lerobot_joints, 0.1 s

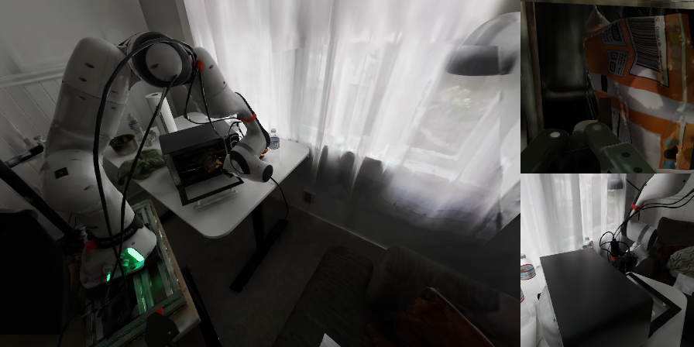R joints 4 38 -5 -124 74 97 107, 425 228 98, -23 94 -24, 5 -23 -97, 54. Camera 154 -578 657, 42 66 -62, 81 -58 -7
{"j1.pos": 3.6, "j2.pos": 37.8, "j3.pos": -5.4, "j4.pos": -123.8, "j5.pos": 73.5, "j6.pos": 96.9, "j7.pos": 107.2, "grip.pos": 62}

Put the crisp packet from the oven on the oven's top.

{"j1.pos": 3.6, "j2.pos": 37.6, "j3.pos": -5.4, "j4.pos": -123.8, "j5.pos": 73.5, "j6.pos": 96.7, "j7.pos": 107.4, "grip.pos": 61}
